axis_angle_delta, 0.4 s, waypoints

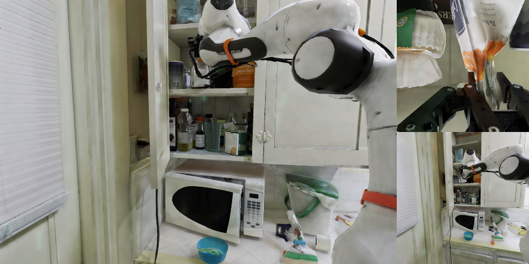R 780 -106 828, 92 -37 -17, 37 93 -1, 32. Camera -64 418 568, 85 -52 -11, -52 -85 1

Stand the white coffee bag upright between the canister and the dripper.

position: 3.1 -0.3 0.4; rotation: -0.03 -0.63 0.78 2.2; gripper: 0.0
